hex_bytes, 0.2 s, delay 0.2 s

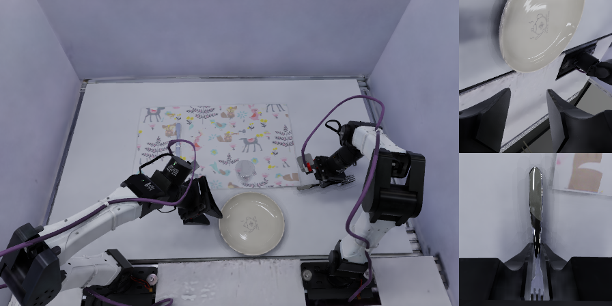R 303 918 446, -44 89 -12, -16 6 99, 8. L -42 830 303, 62 78 12, 76 -63 17, 46. Camera 949, 1 85 52, 100 -1 0

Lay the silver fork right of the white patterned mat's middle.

7FB7FA80B807802803FFF8008008008008008007B5
